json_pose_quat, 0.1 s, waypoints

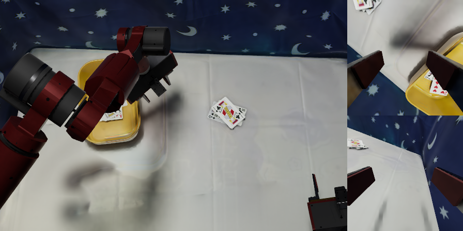R 319 -421 99, 94 1 -35, 12 -95 29, 92. L 552 42 104, 8 -19 -98, -64 74 -19, 68. Camera 37 -20 1186, 38 1 -93, 3 -100 0
{"right": {"position": [0.319, -0.421, 0.099], "rotation": [0.088, 0.810, 0.132, 0.565], "gripper": 0.092}, "left": {"position": [0.552, 0.042, 0.104], "rotation": [0.002, -0.344, 0.933, -0.104], "gripper": 0.068}}

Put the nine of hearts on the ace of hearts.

{"right": {"position": [0.320, -0.421, 0.099], "rotation": [0.088, 0.810, 0.133, 0.565]}, "left": {"position": [0.560, 0.107, 0.102], "rotation": [0.001, -0.335, 0.941, -0.040], "gripper": 0.067}}
